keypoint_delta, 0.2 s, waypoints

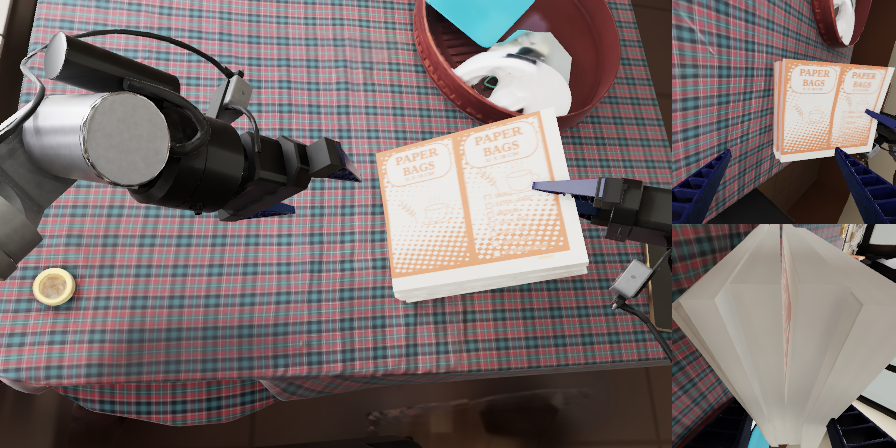R 382 567 234, -80 54 27, -57 -82 -4, 57. L 94 570 217, 75 64 18, 62 -77 15, 103. Camera 711, 19 94 29, 98 -19 0

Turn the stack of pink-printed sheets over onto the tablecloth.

R537571507445420503507476509 L500500502500501496499500497
